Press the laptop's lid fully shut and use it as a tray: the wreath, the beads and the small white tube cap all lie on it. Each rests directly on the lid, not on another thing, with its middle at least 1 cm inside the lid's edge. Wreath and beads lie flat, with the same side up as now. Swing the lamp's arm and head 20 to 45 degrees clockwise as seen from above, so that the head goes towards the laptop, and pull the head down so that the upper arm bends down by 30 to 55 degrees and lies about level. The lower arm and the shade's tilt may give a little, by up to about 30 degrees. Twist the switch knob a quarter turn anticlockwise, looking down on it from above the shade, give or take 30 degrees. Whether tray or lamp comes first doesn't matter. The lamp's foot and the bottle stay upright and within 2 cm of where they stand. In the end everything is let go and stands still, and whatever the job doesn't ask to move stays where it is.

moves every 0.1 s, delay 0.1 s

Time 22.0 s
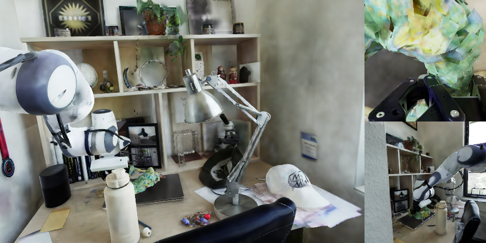C511 R425614465496597524402501481040e428501342

R541514522501483502490
R538514520501484501490
R540514519501483501490
R542515518501483501490
R539515517501484502490
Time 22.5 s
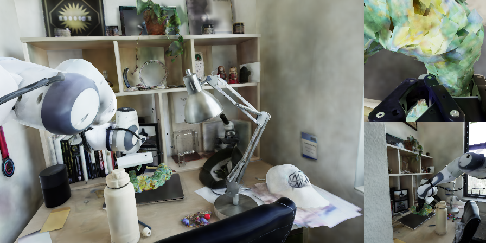C511 R439614468491597523408501461040e437508343

R540519517501484502490
R537523517501485501490
R533526517501487501490
R525525516501491501490
R517528514501496501490
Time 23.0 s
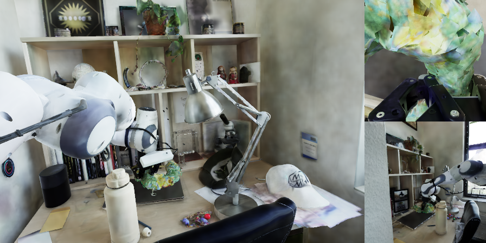C511 R454616471486597519419500441040e443518345

R511529512
R507530510
R505528509
R505526508
R504524507
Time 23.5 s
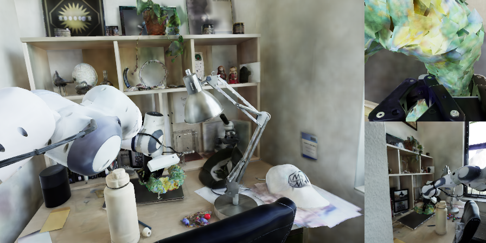C511 R457621472484597520420499439040e445525347

R502524507
R501524506
R501523506
R502520507
R502517507
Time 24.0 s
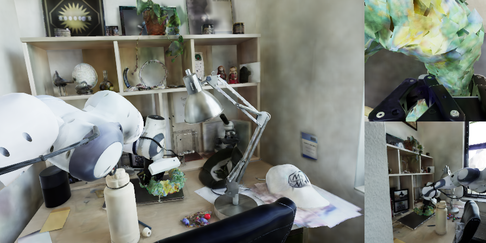C511 R457625472483597519421498439040e445527347

R502516507
R502515506
R502515506
R503514505
R503511505
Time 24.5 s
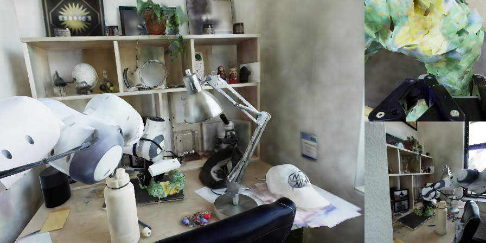C511 R457627473483597519420498439040e444529348

R503506504
R503501503
R502500501
hold
hold
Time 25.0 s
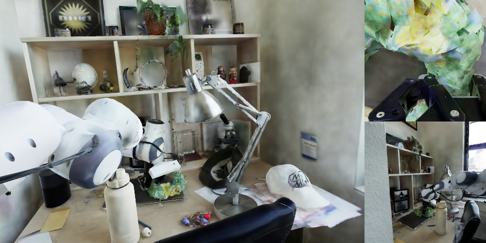C511 R458629474484597520420500440040e443532349

hold
hold
hold
hold
R500500498500499500525
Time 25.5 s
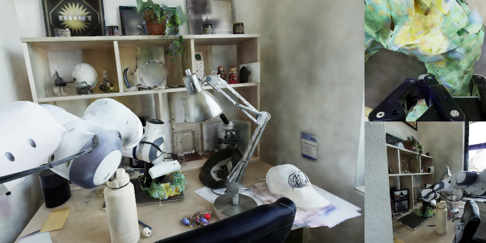C511 R458629474485597521420500441040e443532349

R500500498500499500525
R500500498500499500525
R499500498500499500518
R499500498500499500509
R499499498
